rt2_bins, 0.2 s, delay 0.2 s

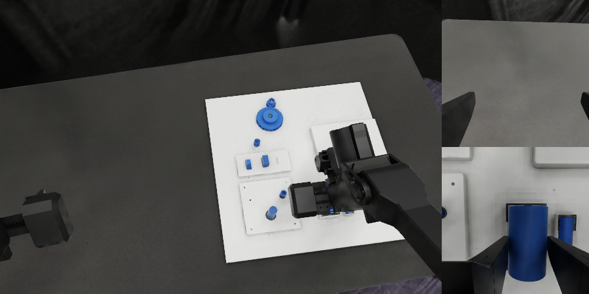R 317 -259 52, 24 -3 -97, -9 -100 0, 28. L 354 253 273, 74 2 -67, 1 -100 -2, 86. Camera 152 -6 757, 41 -8 -91, -22 -98 -1

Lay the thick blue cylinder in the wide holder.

0 127 128 125 128 128 128 192 128 128 128 128 128 128 0
